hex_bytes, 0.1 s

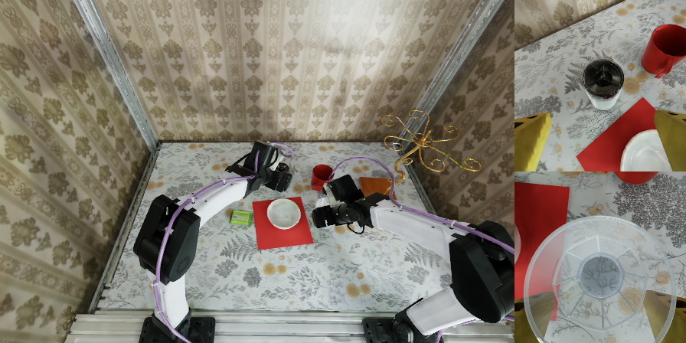R 237 741 399, -12 91 40, 97 2 23, 79. L 48 651 520, 38 68 62, 85 1 -52, 92. Camera 811, -1 78 63, 100 1 0

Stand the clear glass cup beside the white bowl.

7EA800834806809802955800800800800800800006
